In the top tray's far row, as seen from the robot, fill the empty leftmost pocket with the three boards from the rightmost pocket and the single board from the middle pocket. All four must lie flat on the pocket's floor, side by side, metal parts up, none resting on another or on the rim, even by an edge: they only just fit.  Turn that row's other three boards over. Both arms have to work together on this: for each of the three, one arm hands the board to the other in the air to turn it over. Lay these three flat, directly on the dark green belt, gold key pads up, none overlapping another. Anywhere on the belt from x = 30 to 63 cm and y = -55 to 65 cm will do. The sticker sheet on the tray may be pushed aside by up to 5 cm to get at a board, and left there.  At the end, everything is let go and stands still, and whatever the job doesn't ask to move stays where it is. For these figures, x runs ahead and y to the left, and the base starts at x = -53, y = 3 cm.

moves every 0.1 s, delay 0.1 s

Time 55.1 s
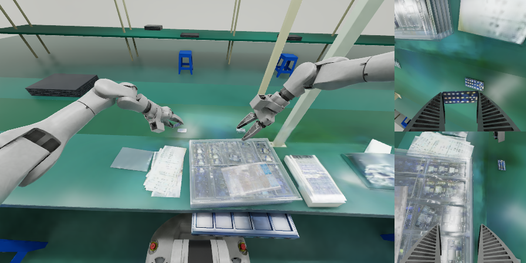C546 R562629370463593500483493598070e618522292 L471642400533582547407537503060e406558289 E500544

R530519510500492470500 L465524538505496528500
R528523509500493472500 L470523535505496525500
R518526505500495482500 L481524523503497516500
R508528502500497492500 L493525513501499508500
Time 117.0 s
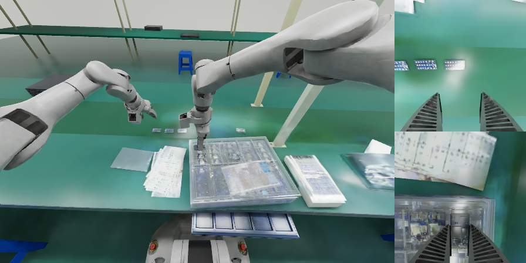C546 R508645361500600500490500600031e566527315 L431634407499585552400500499070e402547289 E500544

R500502504
R500502503
R499505501
R499508500
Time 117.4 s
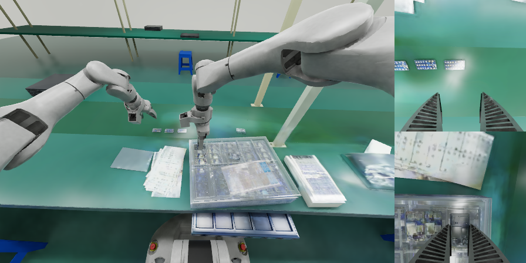C546 R508646362500600500491500600031e566528315 L431634407499585552400500499070e402547289 E500544

R499508499
R500507500
R499504502
R499502502
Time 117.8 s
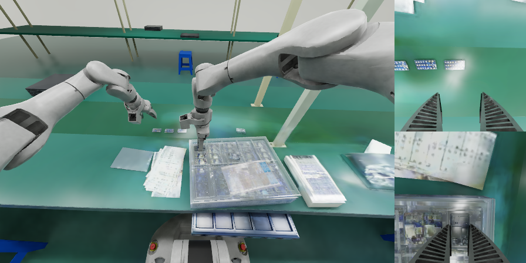C546 R508649362500600499491500600031e565530315 L431634407499585552400500499071e402547289 E500544

R499501501500499500514
R500501500500499500513
R500500500503499500509
R500500500506499501500
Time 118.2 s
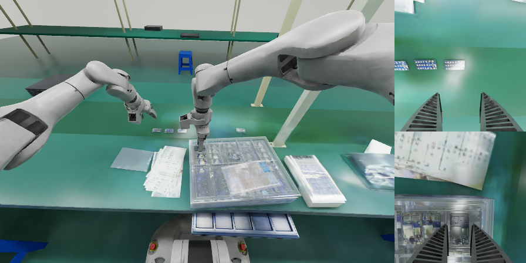C546 R508649362500600501489499599043e566529315 L431634407499585552400500499071e402547289 E500544

R501498500509500501500
R501497500511500501500
R501498501511500501500
R502499502510500501500
